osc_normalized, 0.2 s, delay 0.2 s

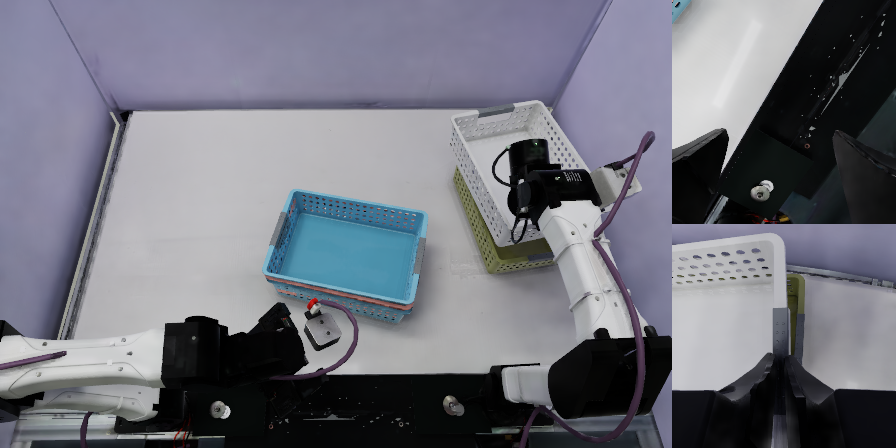R 278 -408 237, 27 -77 -58, -96 -22 -15, 8. L 45 76 142, 28 -49 -82, -85 -52 2, 85. Camera -156 8 963, 51 -1 -86, -2 -100 1

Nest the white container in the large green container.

[0.005, 0.006, 0.012, 0.000, -0.007, 0.002, 1.00, 0.000, 0.000, 0.000, 0.000, 0.000, 0.000, -1.00]
